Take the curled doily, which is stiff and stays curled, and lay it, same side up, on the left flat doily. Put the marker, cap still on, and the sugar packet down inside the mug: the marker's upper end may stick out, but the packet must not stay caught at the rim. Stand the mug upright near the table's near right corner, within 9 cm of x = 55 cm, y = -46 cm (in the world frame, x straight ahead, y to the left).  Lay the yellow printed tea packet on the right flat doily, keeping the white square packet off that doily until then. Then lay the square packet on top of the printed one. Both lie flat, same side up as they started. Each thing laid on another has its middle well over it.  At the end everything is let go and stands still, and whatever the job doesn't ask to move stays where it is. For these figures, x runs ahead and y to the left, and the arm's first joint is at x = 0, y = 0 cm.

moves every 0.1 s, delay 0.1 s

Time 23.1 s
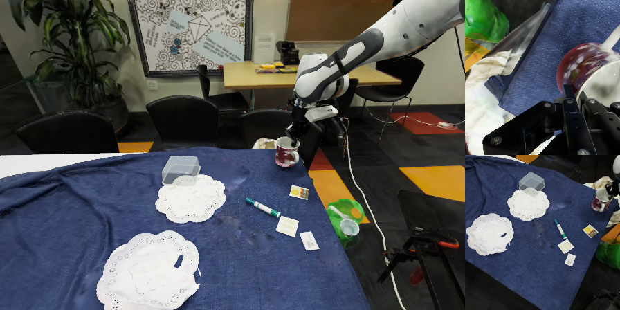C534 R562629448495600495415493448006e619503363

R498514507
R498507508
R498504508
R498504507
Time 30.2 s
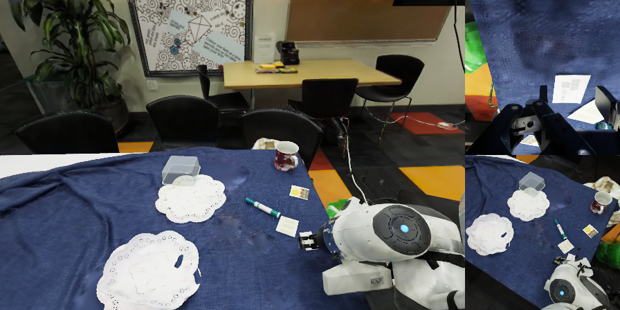C534 R555646347496586551400500491055e576500264

R496511505
R496509504
R497508503501500501493
R497507503501500501493
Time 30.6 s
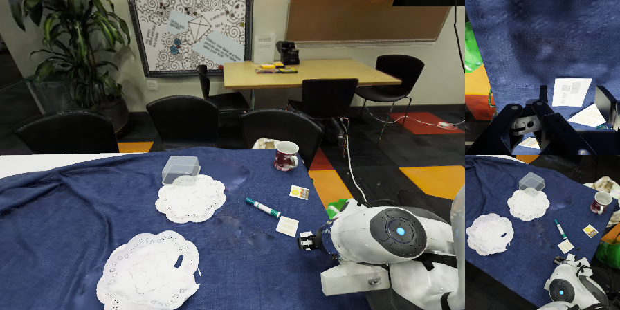C534 R554647348495585552400500491054e575502265

R498506504502500500487
R499503504502500500492
R499501502501500500460
R499502500501499500460
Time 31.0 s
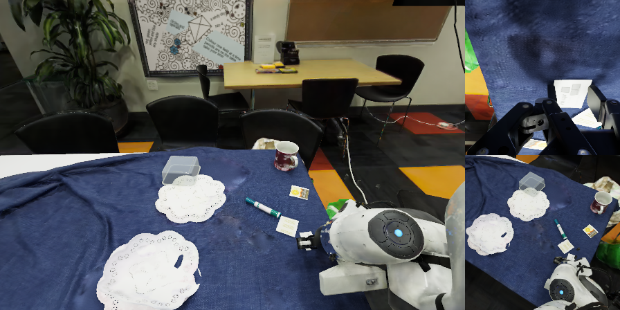C534 R554648349495585552400500491038e574504265

R499502499501499500463
R499502499500499500464
R499502499500499499464
R500502499
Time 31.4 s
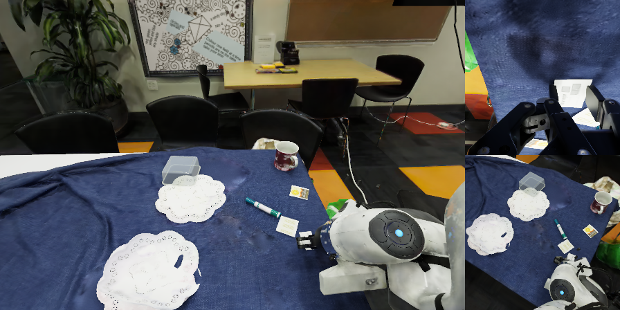C534 R554648349495585553400499491037e574504265

R500502499
R500502499
R500502499
R500486499
R500471499
R500455518495496498490
R501442535491494496490
R505439554485492494490
R509441568481492493490
